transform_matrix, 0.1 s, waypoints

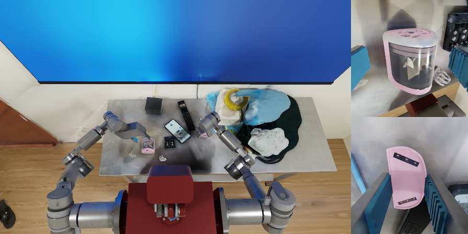R 472 -196 49, 12 8 -99, -58 81 0, 32. L 421 166 90, -5 -42 -91, 0 -91 42, 74. Camera -36 -6 1311, 44 -2 -90, -2 -100 1
right matrix: -0.806 -0.580 0.116 0.472 -0.575 0.814 0.080 -0.196 -0.141 -0.002 -0.990 0.049; gripper: 0.032
left matrix: 0.999 -0.001 -0.047 0.421 -0.021 -0.907 -0.421 0.166 -0.043 0.422 -0.906 0.090; gripper: 0.074

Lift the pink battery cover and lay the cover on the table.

right matrix: -0.934 -0.355 -0.047 0.420 -0.350 0.876 0.333 -0.154 -0.077 0.328 -0.942 0.081; gripper: 0.026
left matrix: 0.999 -0.003 -0.050 0.420 -0.023 -0.909 -0.417 0.166 -0.044 0.418 -0.907 0.089
